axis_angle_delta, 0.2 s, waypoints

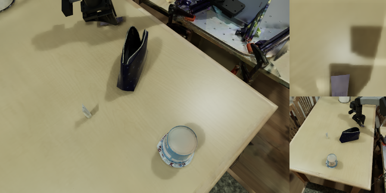R 361 -195 22, -13 7 -99, -51 -86 1, 42. Camera 656 320 542, -28 -34 -90, -75 66 -2

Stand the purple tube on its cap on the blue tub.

position: -0.1 0.0 -0.5; rotation: 0.31 -0.51 0.80 0.4; gripper: 4.2
